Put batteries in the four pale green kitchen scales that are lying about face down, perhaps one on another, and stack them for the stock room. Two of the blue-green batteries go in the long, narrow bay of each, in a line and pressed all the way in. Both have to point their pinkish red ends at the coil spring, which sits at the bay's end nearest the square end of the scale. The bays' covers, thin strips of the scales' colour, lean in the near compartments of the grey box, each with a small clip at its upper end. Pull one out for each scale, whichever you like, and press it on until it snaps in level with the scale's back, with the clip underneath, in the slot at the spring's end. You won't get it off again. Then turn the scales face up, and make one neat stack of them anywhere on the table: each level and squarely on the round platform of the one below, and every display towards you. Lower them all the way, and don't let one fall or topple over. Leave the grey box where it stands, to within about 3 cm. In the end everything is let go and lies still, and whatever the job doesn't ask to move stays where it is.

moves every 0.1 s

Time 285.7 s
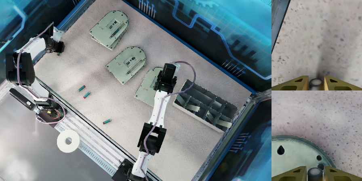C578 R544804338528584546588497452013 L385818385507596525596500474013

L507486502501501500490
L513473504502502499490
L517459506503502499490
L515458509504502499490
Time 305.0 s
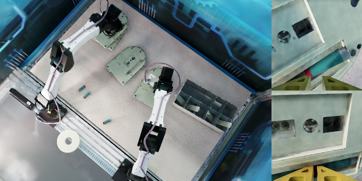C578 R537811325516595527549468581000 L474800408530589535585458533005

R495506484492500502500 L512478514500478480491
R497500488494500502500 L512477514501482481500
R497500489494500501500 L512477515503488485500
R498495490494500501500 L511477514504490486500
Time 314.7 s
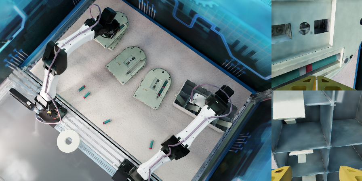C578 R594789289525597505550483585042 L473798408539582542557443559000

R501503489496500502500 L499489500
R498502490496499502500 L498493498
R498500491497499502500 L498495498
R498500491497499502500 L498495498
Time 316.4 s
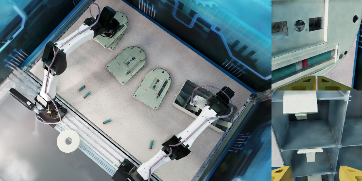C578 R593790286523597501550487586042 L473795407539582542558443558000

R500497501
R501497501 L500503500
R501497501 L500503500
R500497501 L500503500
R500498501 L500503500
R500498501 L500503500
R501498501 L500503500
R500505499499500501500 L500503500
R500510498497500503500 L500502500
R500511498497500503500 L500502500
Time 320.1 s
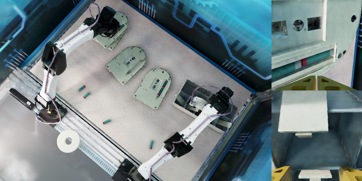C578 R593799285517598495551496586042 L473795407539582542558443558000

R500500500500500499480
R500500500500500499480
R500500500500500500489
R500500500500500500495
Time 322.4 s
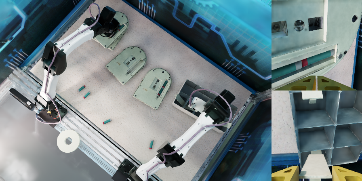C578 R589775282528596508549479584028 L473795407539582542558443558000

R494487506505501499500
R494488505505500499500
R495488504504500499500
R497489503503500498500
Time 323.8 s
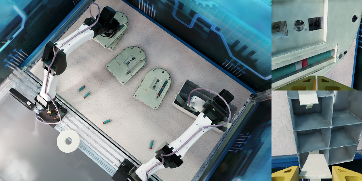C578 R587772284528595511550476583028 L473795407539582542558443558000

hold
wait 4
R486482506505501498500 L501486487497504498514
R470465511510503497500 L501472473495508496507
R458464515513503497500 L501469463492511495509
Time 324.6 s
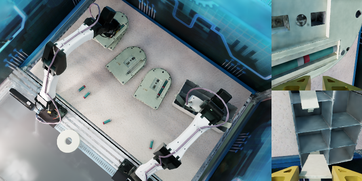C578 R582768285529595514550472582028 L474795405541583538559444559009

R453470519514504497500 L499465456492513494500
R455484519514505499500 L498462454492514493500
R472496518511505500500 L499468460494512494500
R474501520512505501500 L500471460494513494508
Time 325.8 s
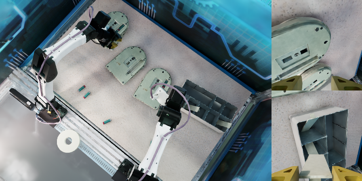C578 R544762295531587539553450568028 L476784378559580505566448554028

R470494523516505504500 L497473455492513494507
R463495524516504505500 L496473450490514494500
R469495523514503504500 L496475456492512494500
R471494523514504505500 L495475454491513494508
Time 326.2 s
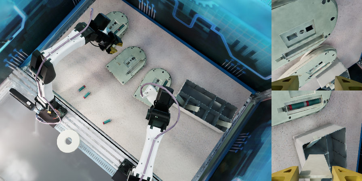C578 R533762299528583548556445563028 L476780369562578493569449552035

R470494523515505506500 L495474453491513494508
R463494524515504507500 L495472448490514493505
R470493521514504506500 L495474454491512494500
R471492522514504507500 L494473453491512494505
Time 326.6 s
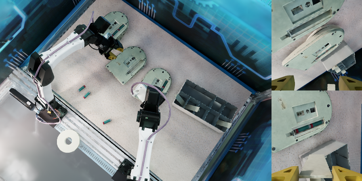C578 R521762303523580555560443557028 L477777359564574481571450549042

R469493523515505508500 L494473453490512494505
R462495525515504509500 L494473448489513493500
R469494522514503507500 L493474455490512494500
R471496523514504508500 L495476454490512494500
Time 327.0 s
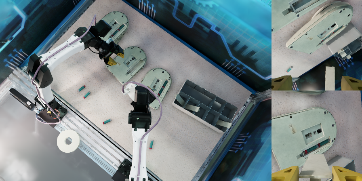C578 R509764307517577562564444552028 L478775349565570469574452547045

R471498523515504510500 L497478453489512493500
R465500525515504511500 L499479450489513493500
R470497523514503509500 L498479455490511494500
R476498522514503509500 L500482462493508494500
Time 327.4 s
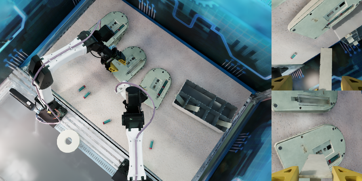C578 R499767310511573567569446548028 L481774340564564458576453544045

R482500521513504508500 L501487468494506495500
R484502519512503508500 L502490471495504496500
R485499519511502508500 L505488476497503495500
R487496518511502507500 L505486480498502495500
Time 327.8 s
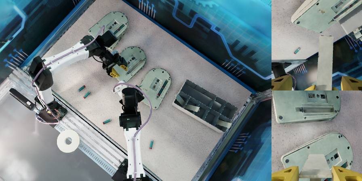C578 R495771312509570571573447544028 L482776333562563453578455543045

R488495517510502506500 L503485483498502495500
R488496515509501505500 L502484485498501495500
R489496514508501505500 L501485485498501495500
R490497514508501505500 L501485485498502495500
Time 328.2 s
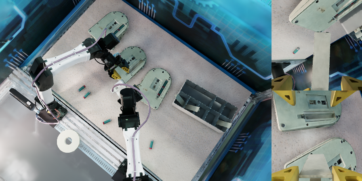C578 R493773313507568573575448541028 L484778331562562453578455543045

R490497514507501505500 L501484484499502495500
R491497513507500504500 L500482486499502495500
R493495512506500503500 L498483488499502496500
R494496511505500503500 L496482490499501496500
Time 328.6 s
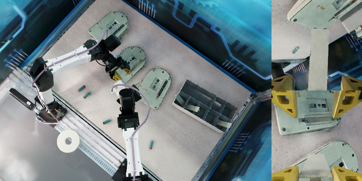C578 R491773314506567574576448540028 L485778330562562452578455543045

R495495511505500503500 L496482491499501496500
R495495511505500502500 L495482491499502496500
R495496510504500502500 L495482491499502496500
R495497509503500502500 L496483491499502496500
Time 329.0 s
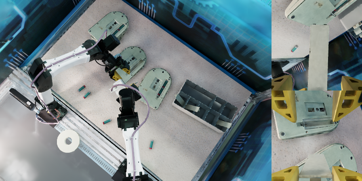C578 R491772315505564577576448538028 L485775329564560453577452543045

R497500506 L496489492499501498500
R498501505 L497497495
R499503503 L498503498
R499504502 L499504500
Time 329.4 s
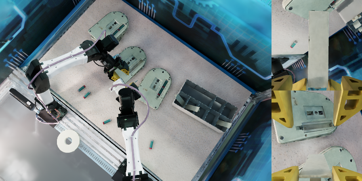C578 R490772316505563577577448537028 L485773327565559452576451542045

R499502501 L500503500
L500503501
L500503501
L500503501
L500503501
L500503501
R500498501 L500503500
L500503501
L500503501
R500498501 L500502501
R500498500 L500502501
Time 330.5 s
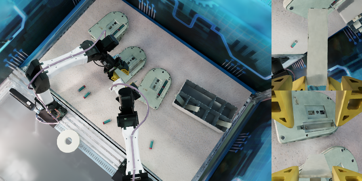C578 R490772317505564577577449538028 L484773327565559452576451543045

R500498500 L500502501
L500502501
L501502501
hold
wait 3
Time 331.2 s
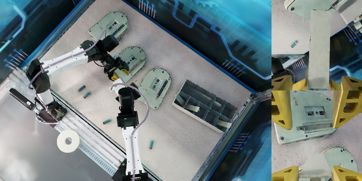C578 R490772317505563577577449538028 L484773327564559451577452543045

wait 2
L507506495499502498500
L513511491498502497500
L517514488497503496500
L515509490497503496500
L514505493498503494500
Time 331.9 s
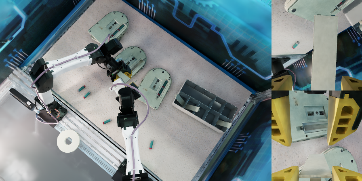C578 R490772317505563577577449538028 L488778324563558448578454543045

L513502494498502494500
L513502493499502494500
L512503491498503495500
L511504492498503495500
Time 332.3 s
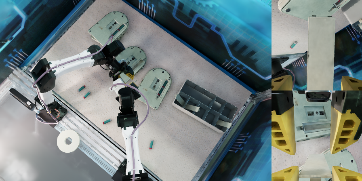C578 R490772317505563577577449538028 L490780323563556447577453542045

L510504493498502495500
L510503494498502495500
L509502494499502495500
L507500495499502495500
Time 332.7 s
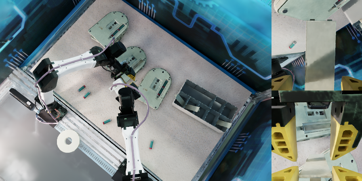C578 R490772317505563577577449538028 L492781322564555446577452542045

L505499496499502496500
L504498497499502496500
L504498497500501497500
L504498497500501497500
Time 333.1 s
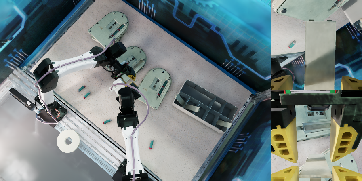C578 R490772317505563577577449538028 L493781322564554446577452542045

L503498497500501497500
L502498497500501497500
L501499498
L501498499
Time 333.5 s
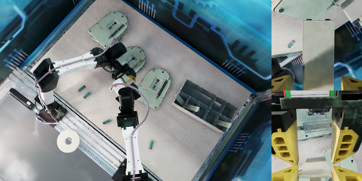C578 R490772317505564577577449538028 L493782321565553445576450542045

L501498500
L500498500
hold
hold
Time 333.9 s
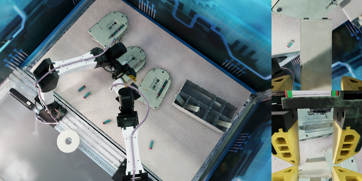C578 R490772317505564577577449538028 L494781321565552445576450542045

L499499500500500500479
L499499500500500500479
L499499500500500500488
hold
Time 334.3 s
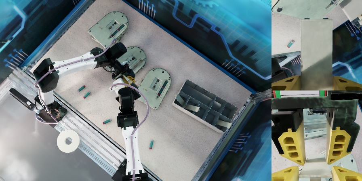C578 R490772317505564577577449538028 L494781321565552445576450542028

hold
hold
L500499500500500500507
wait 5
R500500500500500500516
R500500500500500500516
R500500500500500500511
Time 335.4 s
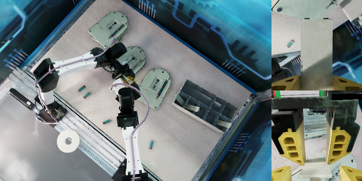C578 R490772317505564577577449538042 L493781321565552445576450542028

hold
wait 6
R500490489
R500481477
R500472466
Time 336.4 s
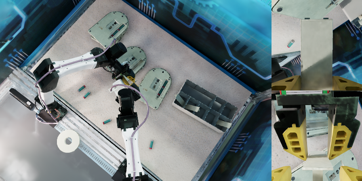C578 R490770314504564577577449538043 L493781321565552445576450542028

R511469463 L493494506
R522477463 L486489512
R524491469 L485486512
R533500476494502496500 L488478519505501497500
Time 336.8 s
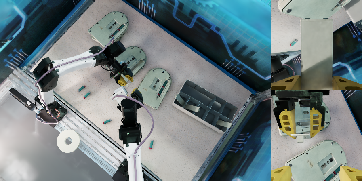C578 R494758304504560580578448535043 L490782323563553444577453543028

R538506480492501492500 L493471520510501495500
R543506483491502490500 L495467520513502494500
R545505484491501488500 L493479523516502495500
R545503485492501487500 L491491528518502496500
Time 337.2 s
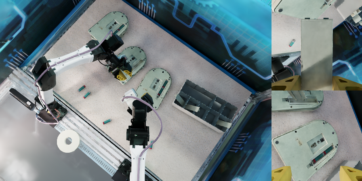C578 R507760300513566574575445536043 L489775328565554447575446537028

R545506485492501487500 L490500531520501497500
R534507487493500489500 L493501527518501497500
R534508488492500489500 L494503527519502498500
R537510488491500489500 L495503529520502498500
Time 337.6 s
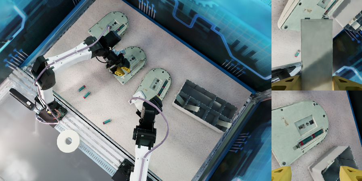C578 R518762296521569569570440539043 L487775334565560454575440528028

R545512487490502488500 L495505534522502498500
R538512490491501490500 L495507530518501499500
R537514491489500490500 L495509531518502500500
R540516490487501490500 L495511532519503501500
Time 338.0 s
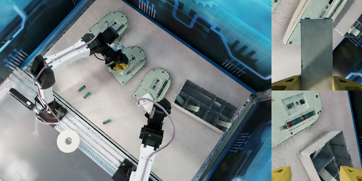C578 R530764293529571564565436541043 L485776341566564461573434517028

R547516488486502489500 L495512536521503501500
R539515489488502491500 L496515532517502502500
R538515488487501491500 L495518532517502503500
R541515487486501491500 L495518534518503504500
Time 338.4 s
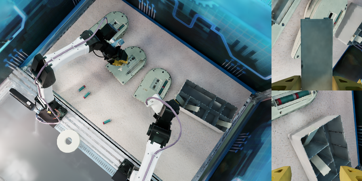C578 R540767291534574557561436546043 L484777347566569469573432505028

R549516485485502490500 L494517537520504504500
R541516486486502491500 L495514533517503503500
R540517485485501492500 L494515533517503504500
R541516485485501492500 L494516534518504505500
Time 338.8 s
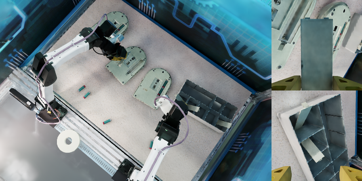C578 R552769289541577549557436552043 L483779354564573477574433493028

R549517483483502492500 L494517538520504505500
R540516484485502494500 L494516534517503505500
R539517484484501495500 L493516534517504506500
R540518482483501495500 L494515536518504506500
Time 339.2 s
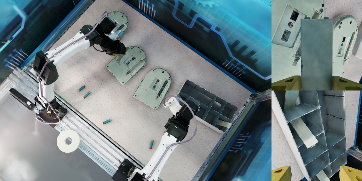C578 R564772286546579541555439557043 L482781361562577484575436481028

R547519481482501495500 L493515539519505507500
R539519481483501496500 L492515534516504506500
R538519480483501497500 L492515535516504507500
R539519480482501498500 L491516536517505508500
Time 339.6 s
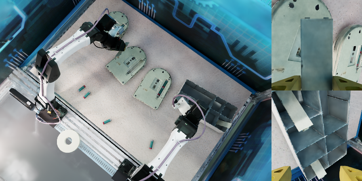C578 R576775284549581532553443563043 L480783368559580492575442469028

R546520479481501498500 L491515539518505509500
R537520479482501499500 L491515534516504508500
R535522477481501500500 L490515534516504509500
R536522476480501501500 L490515536516505510500
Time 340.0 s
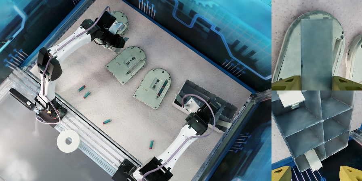C578 R588777282551583523552449569043 L479784375555584499576450458028

R543523476480501501500 L491515540517506510500
R535523475481501502500 L490515535515505509500
R533525474480501503500 L488516534514505511500
R534524474480500504500 L488516535515505512500
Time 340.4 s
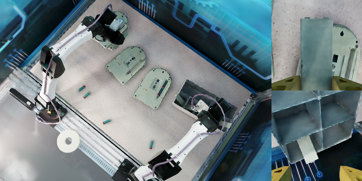C578 R600780280553584513552456574043 L478786383550586506576460448028

R541525474479500505500 L489516540517506512500
R532526473481501505500 L488516534514504511500
R530528470480501507500 L487517535514505512500
R527528470479500508500 L488516535513505512500
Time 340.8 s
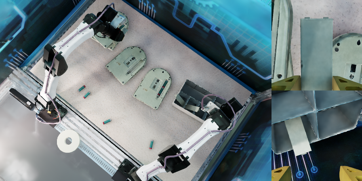C578 R613782277552585505552464577043 L476788390545588513574471440028

R530526473480500508500 L489516535513505512500
R525529470480501509500 L487516532512504512500
R513529470482501510500 L487515525510503511500
R500527472484500510500 L488517524509503511500
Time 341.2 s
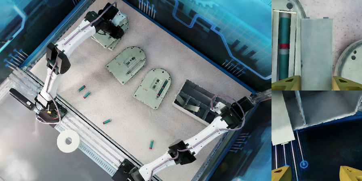C578 R623784276553585499552469580043 L475790396540590519573481434028

R493525475486500510500 L490518525509503510500
R493521478488500508500 L490519525509502510500
R496520481489501506500 L489519523508501509500
R498520482490501505500 L490517523508501508500
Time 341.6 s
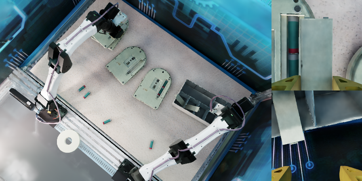C578 R622784274550586496552474581043 L474793398536591521571488430028

R498520483491501505500 L492515523508501508500
R498520485492501505500 L493515524508501507500
R498518487493501505500 L493516524508501507500
R499513492496501504500 L492514521507500506500
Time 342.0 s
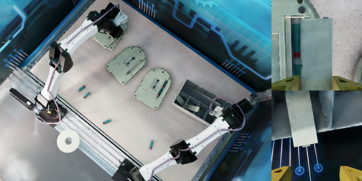C578 R621789270547588489554482582043 L473795400534591522569492428028

R499506497 L494511520506499505500
R500497501 L495509519506499504500
R501491503 L496509518505499504500
R502491503502500497500 L495509516505498504500
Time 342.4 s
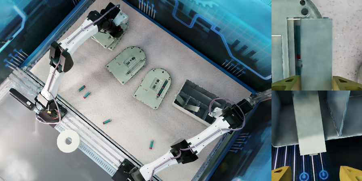C578 R621791269544589487554485583043 L473795401533591524569494428028

R501494502 L495509516505498504500
R501494502 L494508513503498503500
R501494502 L497505510503499502500
R500494502 L500500507
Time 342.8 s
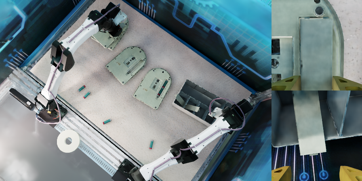C578 R621791269544589487554485583043 L471798404529592526570498429028

R500495502 L503497503
R500494502 L504496501
R501493502 L503497500
R501492502 L503498499
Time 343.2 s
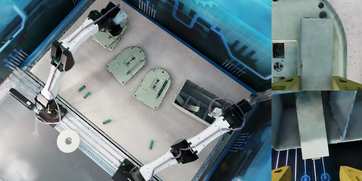C578 R621792269544589487554486583043 L471798405529592528570500429028

R501491502 L502498498
R501491502 L502498498
R501494501
hold
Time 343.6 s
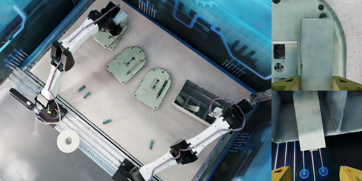C578 R621790269545588488554484582043 L472798406529591528570500429028

hold
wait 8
R503507500500500501500
R505512499
R504514500499500502500
